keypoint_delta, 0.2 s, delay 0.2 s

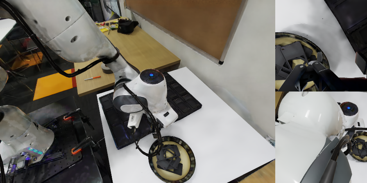R 39 593 316, 6 100 3, 15 -4 99, 63. Camera 696, -7 71 70, 100 10 0

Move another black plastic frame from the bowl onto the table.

R519501442520499498487499508
